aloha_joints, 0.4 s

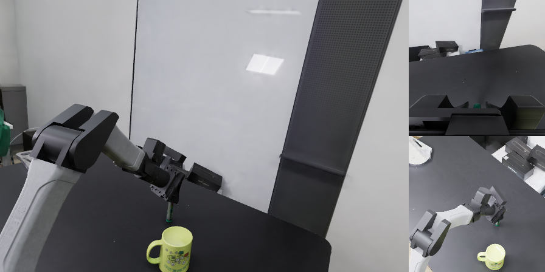R joints 10 124 83 4 20 15, 555 52 93, 80 -20 -57, -25 -97 -1, 42. Camera -99 -365 559, 86 43 -28, 48 -87 14
[0.178, 2.160, 1.449, 0.062, 0.347, 0.261, 0.57]

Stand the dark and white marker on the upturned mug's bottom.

[0.157, 2.050, 1.406, -0.003, 0.329, 0.243, 0.00]
